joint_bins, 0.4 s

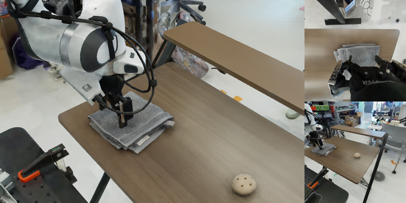R joints 20 45 2 -115 -4 161 24, 535 228 30, 0 2 -100, -1 100 2, 88. Camera 189 -354 629, 50 60 -63, 77 -64 0

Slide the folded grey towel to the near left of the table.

124 91 131 111 129 107 125 255
